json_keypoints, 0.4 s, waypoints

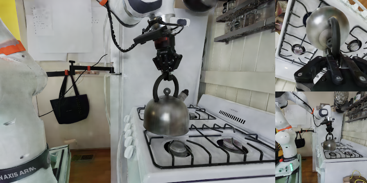R 480 12 266, 22 3 -98, -18 98 -1, 17. Camera 159 -394 290, 41 90 -17, 91 -41 3
{"arm": {"points": [454.1, 8.0, 383.5, 483.8, -6.2, 266.6, 477.0, 30.2, 266.4]}}

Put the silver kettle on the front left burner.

{"arm": {"points": [466.5, 33.9, 438.4, 496.3, 29.7, 321.8, 492.4, 49.3, 321.8]}}
